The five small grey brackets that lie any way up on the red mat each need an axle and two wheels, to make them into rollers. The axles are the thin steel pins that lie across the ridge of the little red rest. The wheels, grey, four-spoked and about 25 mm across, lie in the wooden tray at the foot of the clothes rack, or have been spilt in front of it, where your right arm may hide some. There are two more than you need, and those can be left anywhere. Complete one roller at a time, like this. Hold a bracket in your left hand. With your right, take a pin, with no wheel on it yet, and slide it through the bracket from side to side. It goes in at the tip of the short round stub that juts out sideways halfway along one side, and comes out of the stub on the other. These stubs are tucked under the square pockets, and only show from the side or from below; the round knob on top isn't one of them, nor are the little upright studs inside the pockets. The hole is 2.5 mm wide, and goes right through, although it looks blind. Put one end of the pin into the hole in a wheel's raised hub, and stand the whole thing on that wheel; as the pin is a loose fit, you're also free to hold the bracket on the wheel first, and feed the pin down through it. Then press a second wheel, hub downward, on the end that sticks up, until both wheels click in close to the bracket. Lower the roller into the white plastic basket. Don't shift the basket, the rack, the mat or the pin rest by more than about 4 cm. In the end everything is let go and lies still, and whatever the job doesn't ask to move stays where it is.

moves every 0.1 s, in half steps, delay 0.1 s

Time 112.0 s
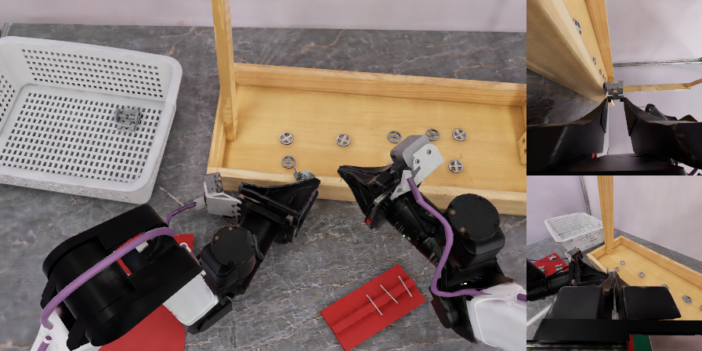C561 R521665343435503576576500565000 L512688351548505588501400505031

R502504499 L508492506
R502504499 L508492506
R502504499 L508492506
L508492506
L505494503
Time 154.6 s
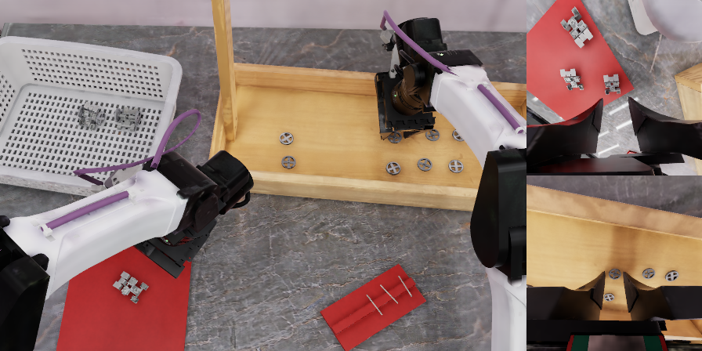C561 R551704385497593537600500507036 L459700328462590522550500586049

L487500500
L491500498
L494498500
L496498499
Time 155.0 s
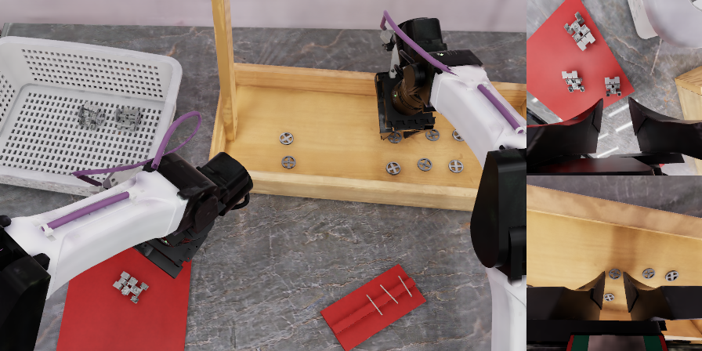C561 R551704385497593537600500507036 L458700328460589523550500587049

hold
hold
hold
hold
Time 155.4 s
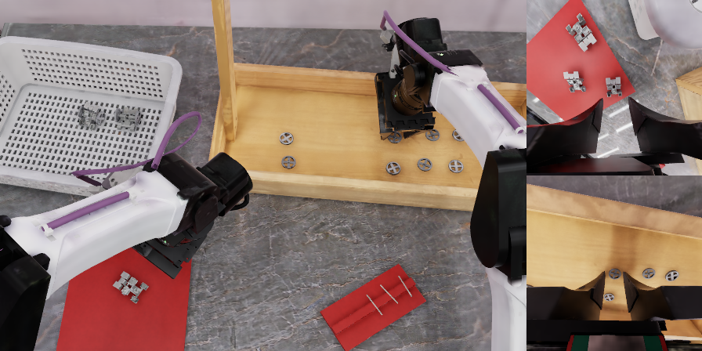C561 R551704385497593537600500507036 L457700328459589522550501587049

hold
R500500500 L502510499
L502516499500498500500
L501522498
L502520501
R502500499 L503520503501496498500
L506520507503494497500
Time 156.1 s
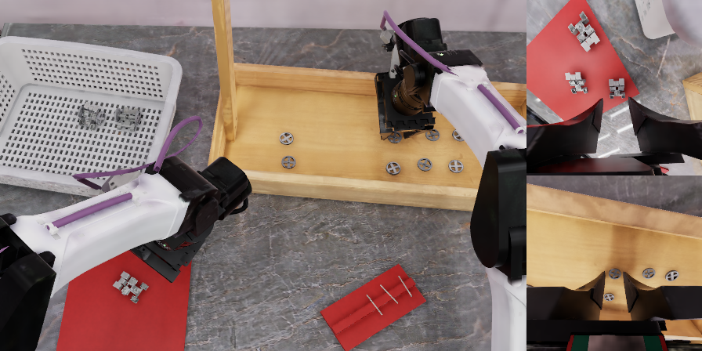C561 R551704385497593537600500507036 L456702326458588521550503587049

L506524507503494497500
R502502499 L506526505503494497500
L506520505503496497500
L508512506503496497500
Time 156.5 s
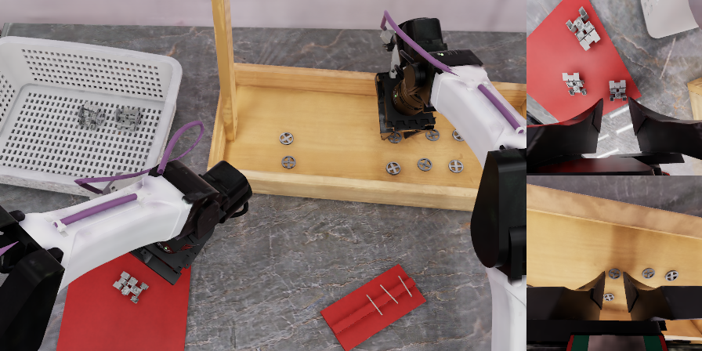C561 R552704385497593537600500507036 L456704326457588520548503588049

L509508508503498495500
L509506508
L509506508
L508506506
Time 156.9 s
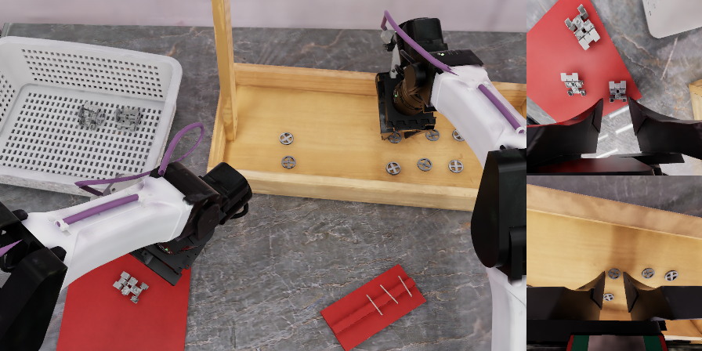C561 R552704385497593537600500507036 L456705326457588520548503588049

L507506504
L505504503
L504502499
hold
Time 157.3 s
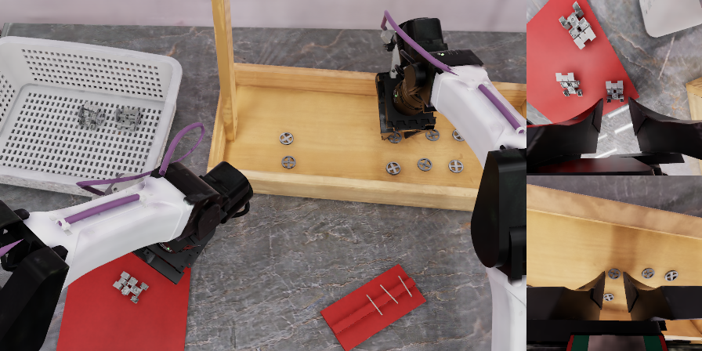C561 R552704385497593537600500507036 L457705327458588521548501588049

hold
hold
hold
hold
R498498501500500500464 L501502498500500500460
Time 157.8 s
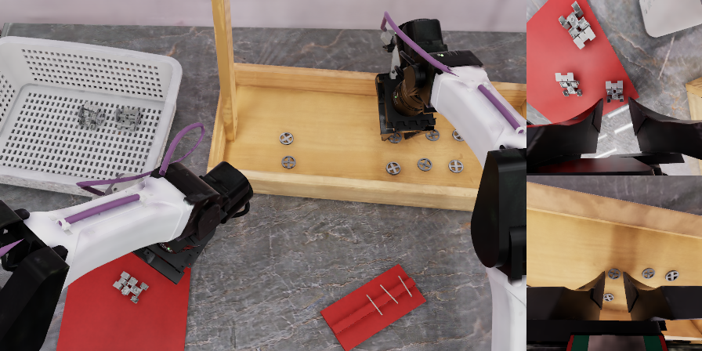C561 R552705384497593536600500507036 L457705327458588521548501588049

R498500501500500500464 L501502498500500500460
R500500500500500500477 L499502498500500500463
R500500500500500500477 L498502501500498500470
R500500500500500500477 L498502501500500500470
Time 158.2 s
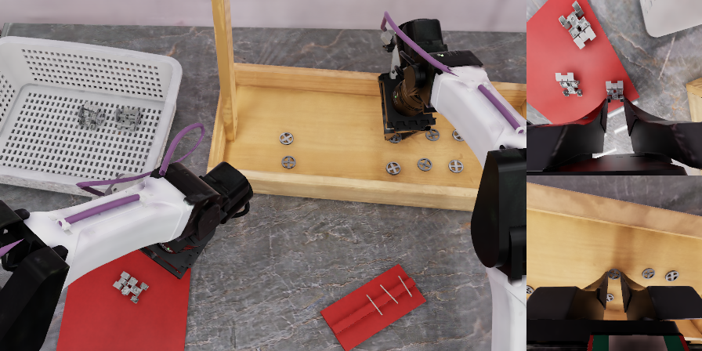C561 R552705385497593537600500507024 L457705327458588521547501588031

L500502500500500500470
R500488500 L501490498
R500478500 L499480498
R500466500 L500468500
R500452500 L498454501
R480432489 L505448503508502491490
R462418478 L515444510519506480490
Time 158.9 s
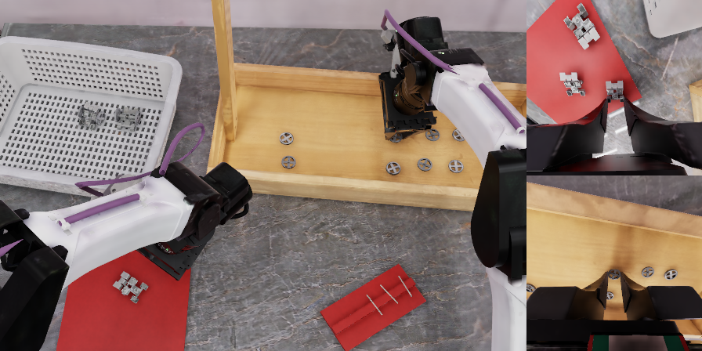C561 R552703384497593536600500507024 L456705326457588520547503588031

R453418468 L518446511524506476490
R434418459 L520450513528508473490
R419424453 L526456517529512471490
R423440452 L528462517528514473490
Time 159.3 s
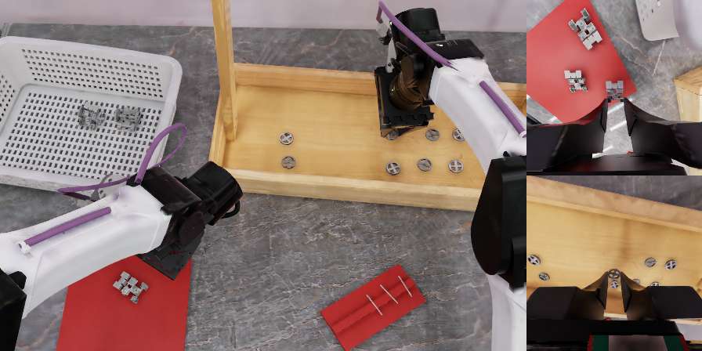C561 R547696381496593536600501508024 L456700326465590527547492588031

R424458441 L533460520529514471490
R430474437497506497490 L536456523531514470490
R434482438497508497490 L536458523531514470490
R430480439499508496490 L536456523533514470490
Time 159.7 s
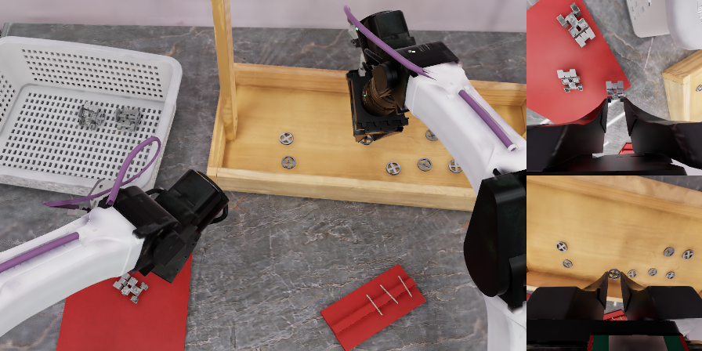C561 R534691374495593537600502510024 L458697326476590538548477585031

R429474442501508498490 L538452524535516469490
R432472445503508497490 L538452524533514470490
R430474446503508497490 L541448526536516467490
R429478444503508497490 L541446527538516466490
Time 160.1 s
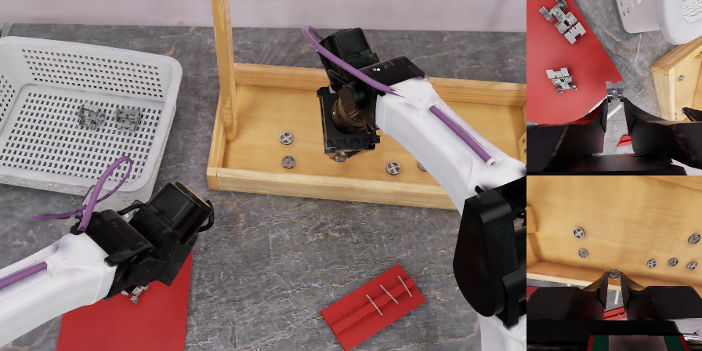C561 R523691366495593536600502510024 L460695327488587548548462579031

R444482452501508498490 L538450524535514469490
R456500457501508496490 L541442527538516466490
R467514464501508496490 L544438531543516462490
R484512475503508495490 L546434530546518459490
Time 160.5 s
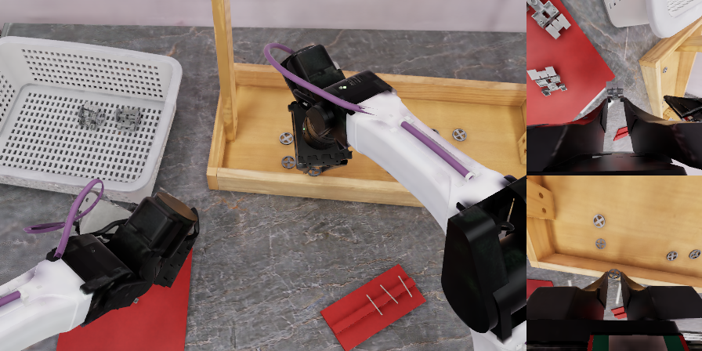C561 R513691360495593535600502510024 L463693327501581559546447572031

R488500489505506496490 L549426532550518456490
R491496492504504499490 L552418535551518454490
R491496492 L552414535553518453490
R491496492 L550410535554516451490
